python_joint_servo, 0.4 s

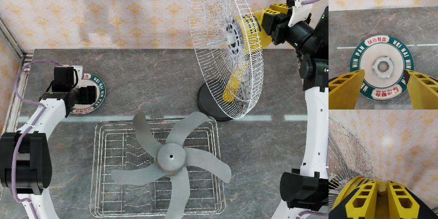R joints -6 112 132 -32 -35 -7, 540 -264 458, 86 49 -16, 50 -87 0, 17. L joints 4 117 82 -17 0 1, 518 305 64, 60 0 -80, 0 -100 0, 77. Camera -27 -4 1029, 44 0 -90, 2 -100 1
right.servo_j([-0.110, 1.951, 2.302, -0.557, -0.614, -0.127])
right.gripper.move(0.017)
left.servo_j([0.063, 2.049, 1.423, -0.300, 0.008, 0.012])
left.gripper.move(0.077)

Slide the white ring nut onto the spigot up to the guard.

right.servo_j([-0.110, 1.961, 2.324, -0.589, -0.613, -0.128])
right.gripper.move(0.000)
left.servo_j([0.063, 2.127, 1.395, -0.169, 0.004, 0.005])
left.gripper.move(0.078)
